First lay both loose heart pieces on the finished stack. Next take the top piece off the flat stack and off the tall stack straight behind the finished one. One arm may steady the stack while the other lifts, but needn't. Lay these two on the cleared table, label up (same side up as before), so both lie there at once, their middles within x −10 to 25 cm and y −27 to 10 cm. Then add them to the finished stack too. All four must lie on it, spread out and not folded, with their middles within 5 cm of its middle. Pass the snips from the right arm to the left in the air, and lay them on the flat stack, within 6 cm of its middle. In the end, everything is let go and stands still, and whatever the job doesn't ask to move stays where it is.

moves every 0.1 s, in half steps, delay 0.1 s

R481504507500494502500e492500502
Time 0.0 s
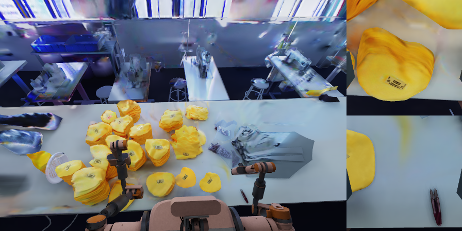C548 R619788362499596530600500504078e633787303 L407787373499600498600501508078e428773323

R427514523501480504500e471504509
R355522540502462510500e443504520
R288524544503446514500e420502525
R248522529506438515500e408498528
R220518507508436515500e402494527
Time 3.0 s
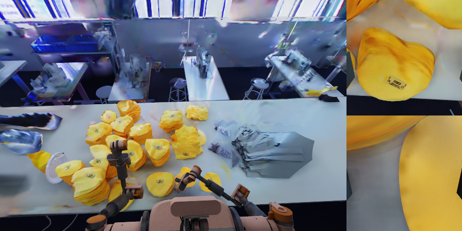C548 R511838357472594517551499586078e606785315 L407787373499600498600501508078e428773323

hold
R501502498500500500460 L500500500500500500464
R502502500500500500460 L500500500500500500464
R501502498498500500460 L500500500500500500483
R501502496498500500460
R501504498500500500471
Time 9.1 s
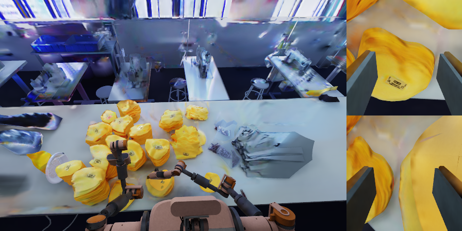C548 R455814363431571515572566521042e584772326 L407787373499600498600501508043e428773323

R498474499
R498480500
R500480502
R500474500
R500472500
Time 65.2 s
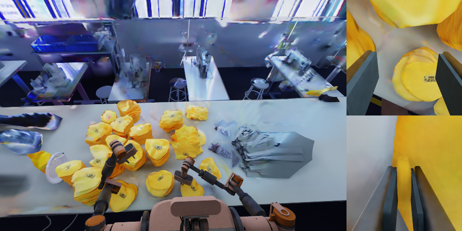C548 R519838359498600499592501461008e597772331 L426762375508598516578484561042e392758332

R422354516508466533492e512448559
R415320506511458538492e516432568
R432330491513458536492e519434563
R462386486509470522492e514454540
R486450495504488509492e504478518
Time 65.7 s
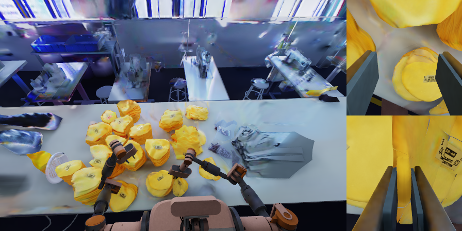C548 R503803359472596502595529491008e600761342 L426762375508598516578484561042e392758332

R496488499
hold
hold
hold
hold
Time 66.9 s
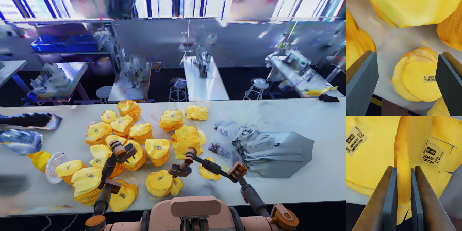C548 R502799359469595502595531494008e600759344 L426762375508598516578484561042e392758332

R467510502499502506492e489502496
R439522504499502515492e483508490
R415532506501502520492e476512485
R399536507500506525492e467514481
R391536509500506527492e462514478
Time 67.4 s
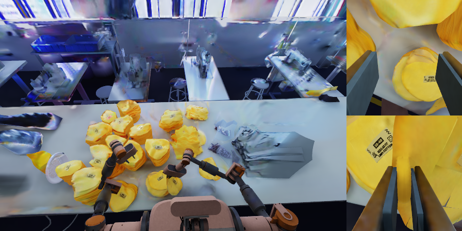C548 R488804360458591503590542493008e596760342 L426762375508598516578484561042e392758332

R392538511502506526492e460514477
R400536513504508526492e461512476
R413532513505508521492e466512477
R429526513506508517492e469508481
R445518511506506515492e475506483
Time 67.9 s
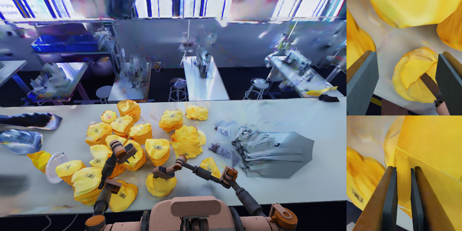C548 R462812364438578509578562489008e587763337 L426762375508598516578484561042e392758332

R468512505502502510492e488504491
R490506500e495502495
hold
hold
hold
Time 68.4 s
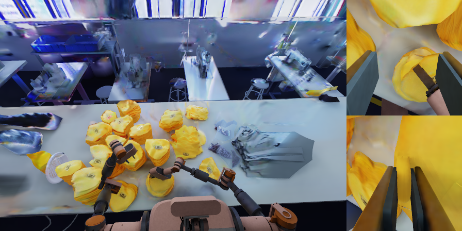C548 R456814365434575511574567489008e585764335 L426762375508598516578484561042e392758332

hold
R500498500502500500534
R500498500500500500534
R500496500500500500520e490518476
R500494500e486524468
R498482499
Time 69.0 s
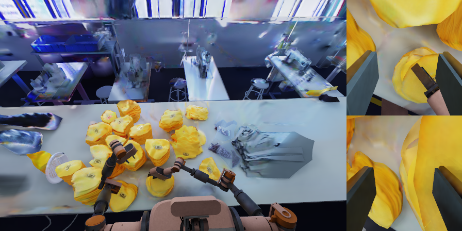C548 R456814366434575512574567490042e584766333 L426762375508598516578484561042e392758332

R498474500
R498476500e489508486
R500474500e488510482
R500470500
R498468500
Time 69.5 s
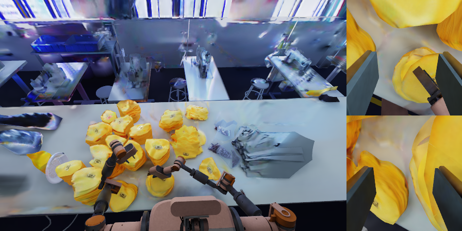C548 R456808365435575512574566489042e582768329 L426762375508598516578484561042e392758332

R498480500
R500490502
hold
Re496504493
Re494504493
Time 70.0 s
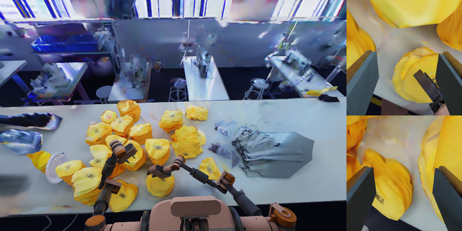C548 R456805365434574512574567489042e581767330 L426762375508598516578484561042e392758332

hold
hold
hold
R512502507503498497500e507500503
R550502527510492491500e531498517
R600502550519484483500e566496534
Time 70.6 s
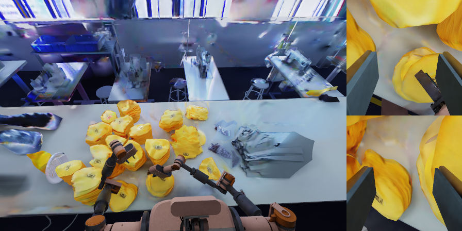C548 R457804365435575512574566490042e581767330 L426762375508598516578484561042e392758332

R650498571525476476500e597488547
R690492580529470468500e622480553
R719484582532466462500e640470551
R736474569533462457500e650462545
R740468552529462458500e653456530
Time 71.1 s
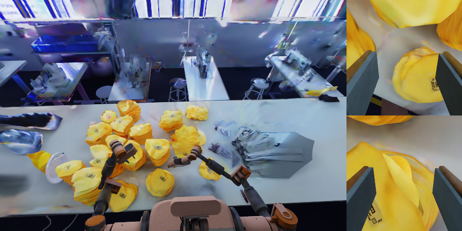C548 R503803383454587517587540529042e610762341 L426762375508598516578484561042e392758332

R739464538523464458500e650452516
R720462520519468459500e633452506
R689466507514474464500e612456496
R643470497510478471500e585466492
R586480498504488483500e550478492
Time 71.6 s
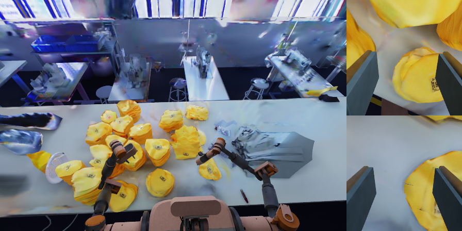C548 R557795389481595524580501560042e642752345 L426762375508598516578484561042e392758332

R535492500503496493500e522492497
R506498501
hold
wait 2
R498526499499498502500e504512491
R489594490497492503500e508538471
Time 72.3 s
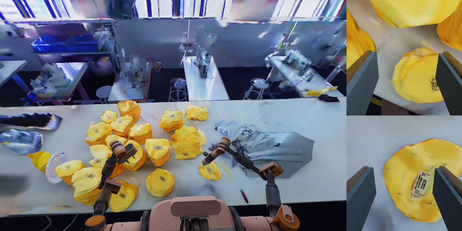C548 R564793388484596524577496564042e648751343 L426762375508598516578484561042e392758332

R487668470494484501500e510564448
R493710446494480499500e514576431
R499694436494480501500e515566433
R504636446496486499500e511544450
R504560472e503520479
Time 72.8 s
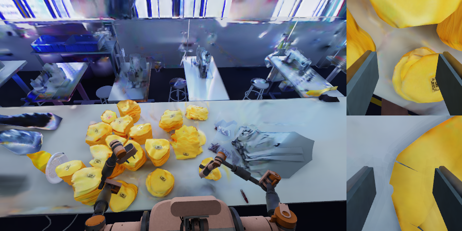C548 R562834379480596518566500575042e651764332 L426762375508598516578484561042e392758332

R501514494
hold
hold
hold
hold
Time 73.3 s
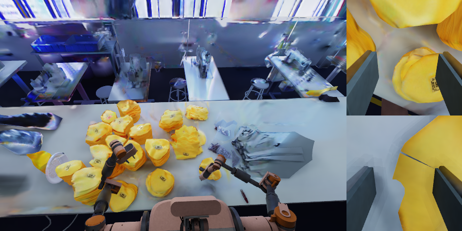C548 R562838378480596518565499576042e651766329 L426762375508598516578484561042e392758332

hold
hold
hold
hold
R500500498500500500460
R500500498500500500460
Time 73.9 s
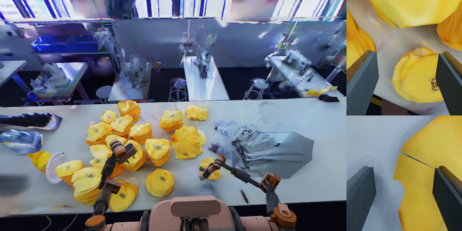C548 R562838378480596519565499576032e651766329 L426762375508598516578484561042e392758332

R500502498498500500478
R501502498498500500490
R501500498500500500490
R500500500500500500490
hold
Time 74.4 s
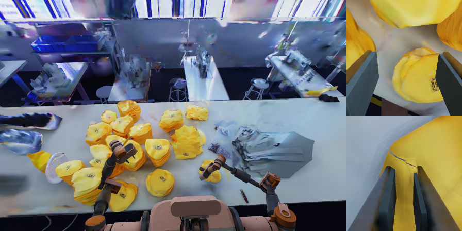C548 R561838378479596519565499576011e650766330 L426762375508598516578484561042e392758332

hold
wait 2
R465478506497506507490e482498512
R371418520490518527490e433492545
R267336524479528548490e376476575
R331374517486516534490e408480555
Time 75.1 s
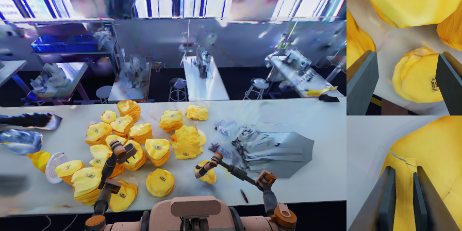C548 R545828379470594514572513568011e643764334 L426762375508598516578484561042e392758332

R319346491478512538490e395468552
R262284458458520549490e352450560
R334340467475508535490e396462539
R374366456479500524490e413464525
R399388454476504518490e424468518
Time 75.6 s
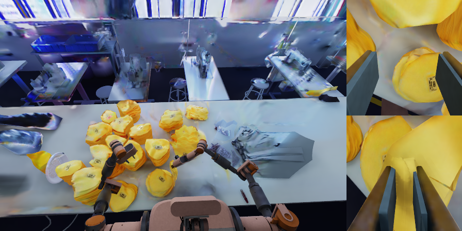C548 R498787373441581498569552550011e615756347 L426762375508598516578484561042e392758332

R440428473491500512490e459482510
R486482495
hold
hold
hold
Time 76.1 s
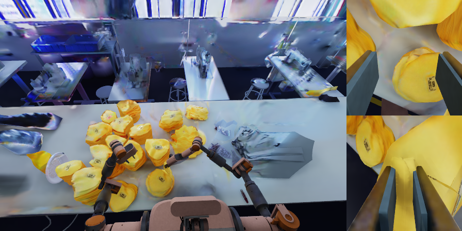C548 R488775368435576493566560545011e606752349 L426762375508598516578484561042e392758332

hold
hold
hold
hold
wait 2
R483518498499502502490e490508494
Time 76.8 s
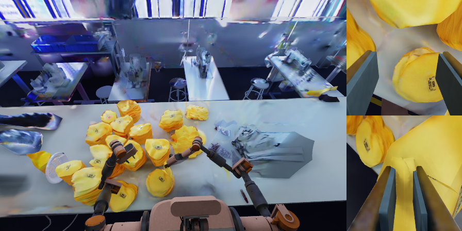C548 R488775369435576493566560545011e605753348 L426762375508598516578484561042e392758332

R440564488495506503490e466528477
R392618468493512504490e435546458
R367650449495514505490e419554443
R371652432499512506490e416552433
R391628429501510506490e428544437
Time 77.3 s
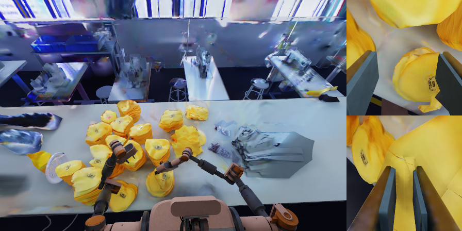C548 R466799363431573497567565537011e594761341 L426762375508598516578484561042e392758332

R433580450e451526458
R474534475e479510480
R492506494
hold
hold
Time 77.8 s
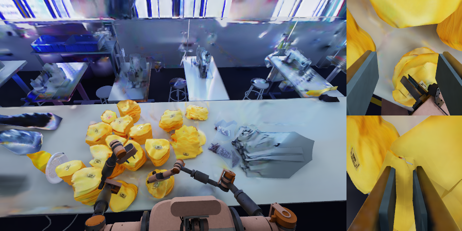C548 R453813354430572499567566535011e585766333 L426762375508598516578484561042e392758332

hold
hold
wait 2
R500500500500500500537
R500498500500500500537
R500496500500500500522e492518475
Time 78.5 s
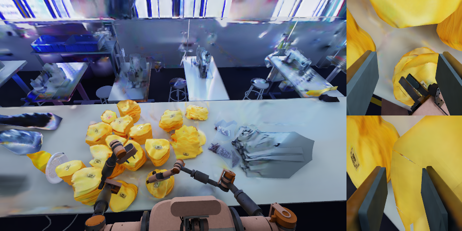C548 R453813354430572499567566535036e585766333 L426762375508598516578484561042e392758332

R500494500e488524468
R500482498
R500472500
R498480500e492508485
R498480500e490510482
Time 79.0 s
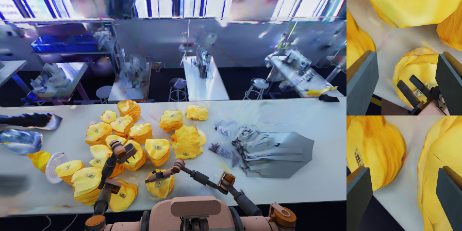C548 R454809355430571500567565535047e583768329 L426762375508598516578484561042e392758332

R499474496
R500468498
R500468500
R498470500
R498470500
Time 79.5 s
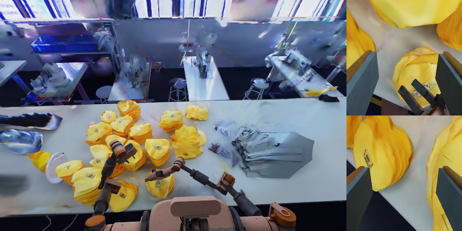C548 R454804354430572499567566535047e582769329 L426762375508598516578484561042e392758332

R500470500
R500470500
R500468500
R500470500
R498480500e494498499
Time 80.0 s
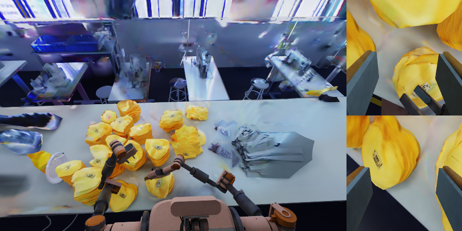C548 R454796355430572499567566535047e581766331 L426762375508598516578484561042e392758332

R498490500e495502495
R500496500
hold
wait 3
R502498500e503504497
R513498503497502505500e512516489
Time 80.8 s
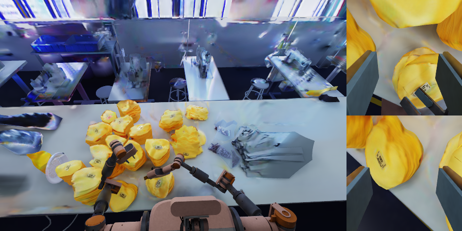C548 R454793355430571500567566535047e581766330 L426762375508598516578484561042e392758332

R530496505492502508500e526532479
R550498511490504511500e540546468
R570500518489508513500e551556453
R592506525489512515500e562564440
R621516535489516515500e572570423
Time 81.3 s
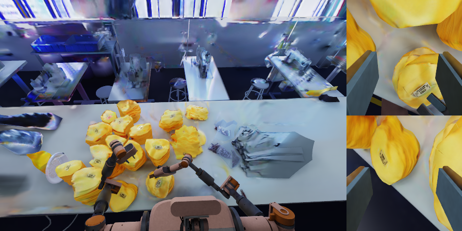C548 R463792356425566497562572530047e587774325 L426762375508598516578484561042e392758332

R651530540491518512500e581570409
R680544542494522510500e590566394
R710558535497526503500e597558380
R737570520501528494500e603546371
R755574501505526486500e605530364
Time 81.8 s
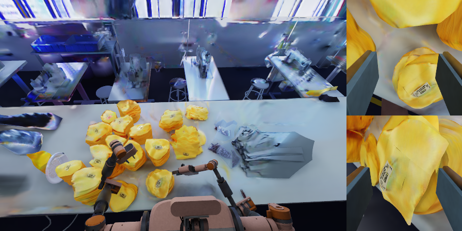C548 R509802366420559509560579516047e611791297 L426762375508598516578484561042e392758332

R770574479506526480500e608514357
R780566458507524470500e609498355
R777552436508518463500e607480362
R767534420508512457500e603464369
R747514415506508455500e595452381
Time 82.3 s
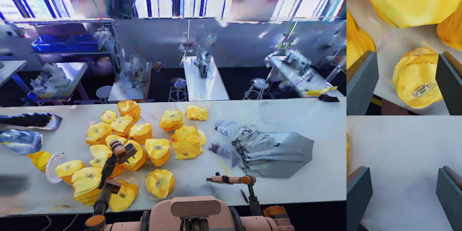C548 R578818357440575528579560509047e638792263 L426762375508598516578484561042e392758332

R722494413505502453500e589444397
R698480414503498454500e581438409
R666472422502494456500e573436425
R635466435501494461500e560442441
R604466446501494469500e547450456
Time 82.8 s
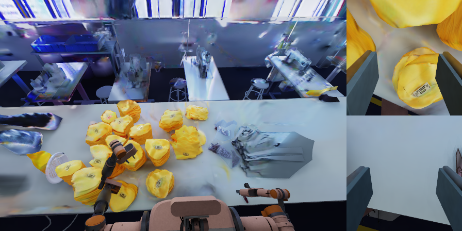C548 R628815336473591531596524513047e658779239 L426762375508598516578484561042e392758332

R572472465499494478500e534462469
R542482478499496486500e521476485
R517492492501498494500e508490492
R505500497
hold
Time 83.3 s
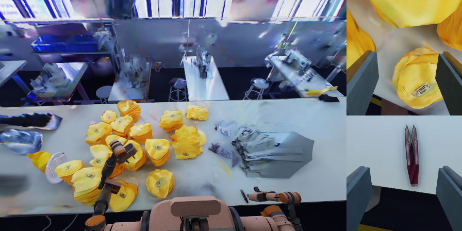C548 R641810330485594530598510517047e665771233 L426762375508598516578484561042e392758332

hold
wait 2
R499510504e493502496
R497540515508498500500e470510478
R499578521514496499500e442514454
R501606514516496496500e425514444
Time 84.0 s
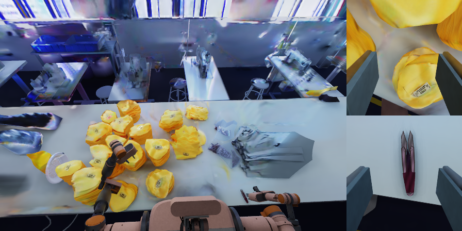C548 R642815333486593535598508519047e661772230 L426762375508598516578484561042e392758332

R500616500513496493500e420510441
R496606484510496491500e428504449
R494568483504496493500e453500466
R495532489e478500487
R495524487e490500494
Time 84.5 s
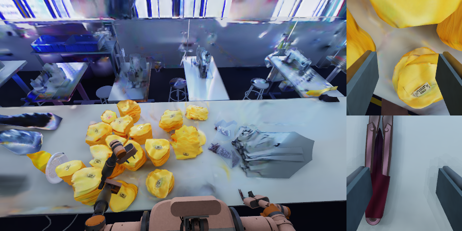C548 R643836334490589544597500523047e646774219 L426762375508598516578484561042e392758332

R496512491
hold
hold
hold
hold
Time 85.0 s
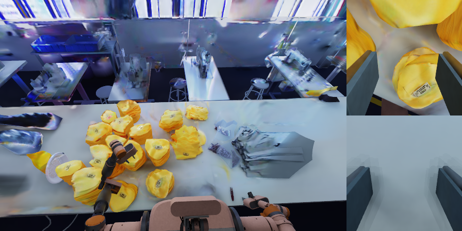C548 R643838333491590543597499524047e645774219 L426762375508598516578484561042e392758332

hold
R496490501500504502500
R494478499499506502500
R494472501498506500500
R496470501498504500500
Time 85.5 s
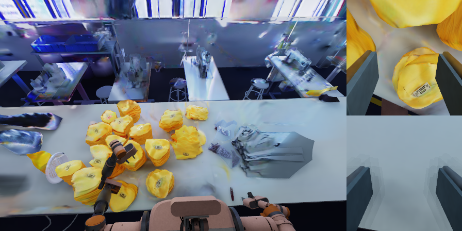C548 R641836332490590542598501522047e645774219 L426762375508598516578484561042e392758332

R499478502
R492482502498504500500
R484480502497508503500
R481478505497506503500
R481478505499506502500
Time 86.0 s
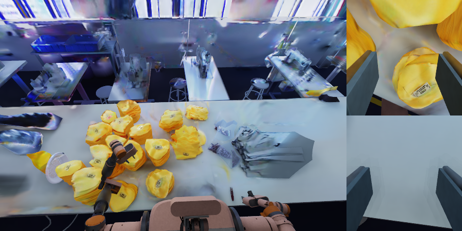C548 R639830332491591540599503516047e645776221 L426762375508598516578484561042e392758332

R481478505498506500500
R480480503496506501500e504508516
R482482504e506506515
R480486503498502500500
R476488504499506502500
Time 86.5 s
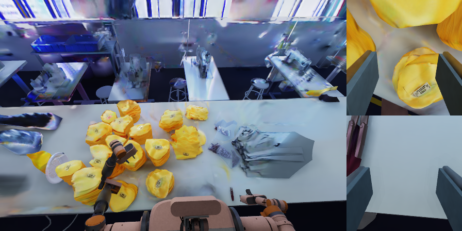C548 R633825332491592538599505511047e644779225 L426762375508598516578484561042e392758332

R474490504499506502500
R476492504
R478492503498504500500
R482492502
R482492504500502502500e503506512
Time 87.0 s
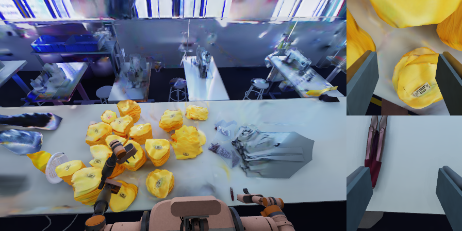C548 R628823332492593536600507507047e641782229 L426762375508598516578484561042e392758332

R484494504499504502500e504504509
R486496503
R488496503
R490496502500502500500
R492496502
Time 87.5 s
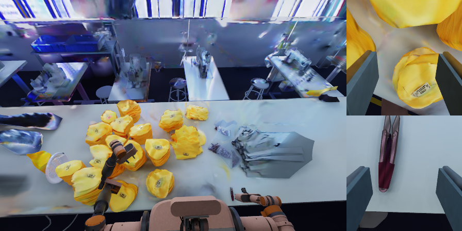C548 R624822333491593535600508504047e640783231 L426762375508598516578484561042e392758332

R492496502500502500500
R492496502
R492496502498502500500
R492496502e508502508
R495496503e511498504
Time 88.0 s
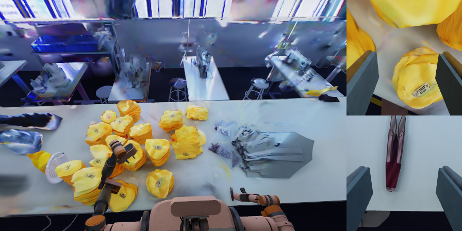C548 R622821333491593534600508502047e639785233 L426762375508598516578484561042e392758332

R496498501
R496498501500502502500
R496498501
R496498501
R496498501
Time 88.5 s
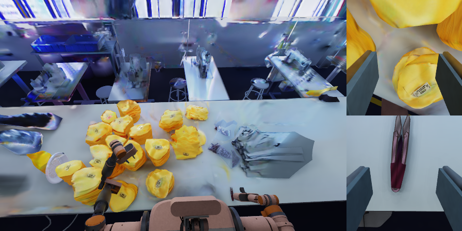C548 R620821333491593534600509502047e640785234 L426762375508598516578484561042e392758332

R496498501
R494498501500502500500
R494498501e510500508
R497498503e514500509
R499498502
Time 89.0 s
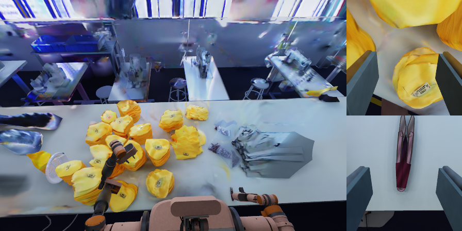C548 R619821333491594534600509500047e639785234 L426762375508598516578484561042e392758332

R496498501500502500500
hold
hold
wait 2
R501508504e498500500
R500530510503506495500e491498488
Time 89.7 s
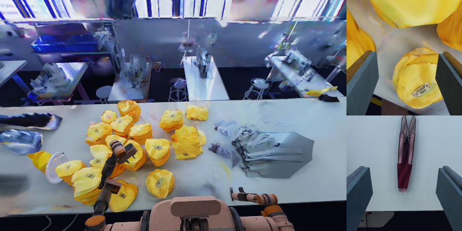C548 R619821333491594534600509500047e640785234 L426762375508598516578484561042e392758332

R501556514508512492500e480492470
R496572509510512489500e475488457
R490574502510508489500e473486457
R485562497508504490500e477488462
R488540495504502493500e484492477
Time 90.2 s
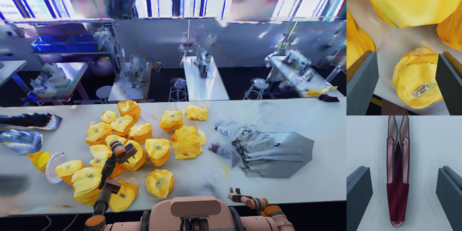C548 R618835337502590543600501492047e635783227 L426762375508598516578484561042e392758332

R493516496e493496489
R498504499
hold
hold
hold
R500502500500500500462
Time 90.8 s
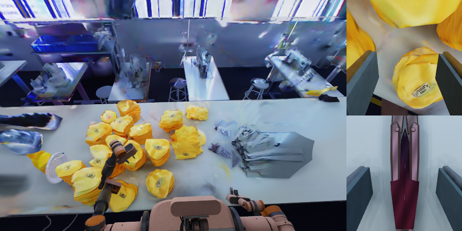C548 R617838336504590544600499491047e634782225 L426762375508598516578484561042e392758332

R500502500500500500462
R500500500500500500481
R502500500500500500493
R502500500500500500493
R500500500500500500494
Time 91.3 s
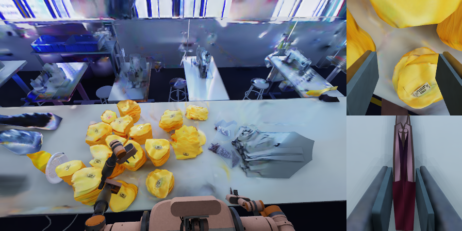C548 R616838337504590544600500491016e633782225 L426762375508598516578484561042e392758332

hold
hold
R500490498
R500480500
R500474500
